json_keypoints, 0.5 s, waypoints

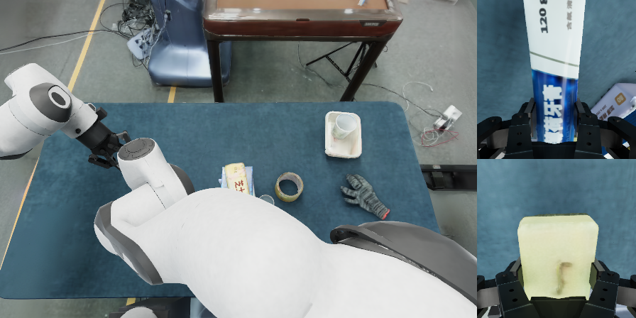R 282 150 132, -30 3 -95, -11 -99 0, 57. L 469 282 167, -34 -45 -83, 49 -83 24, 33. Camera 164 -47 875, 40 -1 -92, -3 -100 0
{"right": {"points": [317.5, 146.6, 246.9, 286.0, 188.2, 132.1, 277.9, 111.5, 132.5]}, "left": {"points": [509.8, 335.2, 266.3, 482.0, 259.6, 173.5, 455.7, 303.9, 160.4]}}

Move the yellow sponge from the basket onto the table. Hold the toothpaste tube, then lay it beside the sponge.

{"right": {"points": [314.8, 155.0, 173.8, 284.2, 198.3, 59.4, 276.0, 121.5, 58.6]}, "left": {"points": [512.6, 334.7, 264.1, 473.6, 270.1, 170.3, 462.8, 286.2, 165.8]}}
